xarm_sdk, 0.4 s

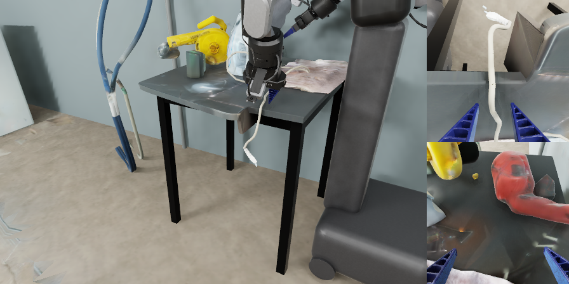R 334 -212 126, 79 13 -60, 15 -99 -2, 103. L 189 309 24, 16 -34 -93, 98 18 11, 40. Camera -182 1142 357, 49 -73 -47, -84 -55 -3
right.set_servo_cartesian([334.3, -212.1, 125.6, -177.8, -53.3, 6.6])
right.set_gripper_position(850)
left.set_servo_cartesian([189.4, 309.5, 24.2, 173.3, 21.2, 97.9])
left.set_gripper_position(327)

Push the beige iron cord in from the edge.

left.set_servo_cartesian([189.8, 305.4, 15.5, 173.5, 21.3, 97.9])
